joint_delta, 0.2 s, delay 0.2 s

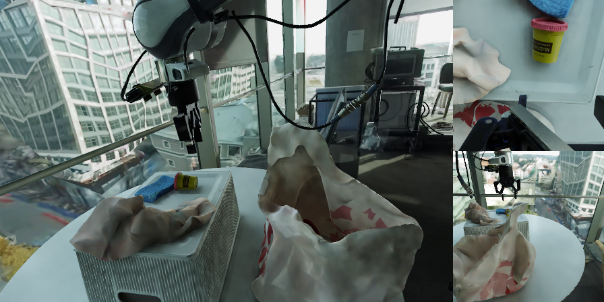R joints 11 36 7 -70 -10 106 150, 714 174 282, 2 -9 -100, 75 -66 7, 70. Camera 168 424 470, 80 -50 -34, -56 -82 -11

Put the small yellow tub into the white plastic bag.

R514577477608561471506499
